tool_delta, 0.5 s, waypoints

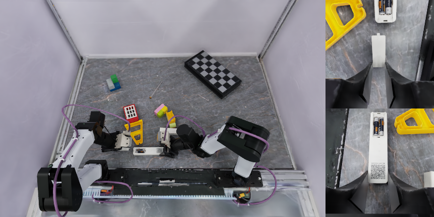R -34 933 290, -89 46 -1, -1 1 100, 36. L -242 909 301, 49 87 3, -4 5 -100, 22. Camera 953, -2 87 49, 100 3 0

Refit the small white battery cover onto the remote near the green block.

R500500500500500500489 L553506515506505500489
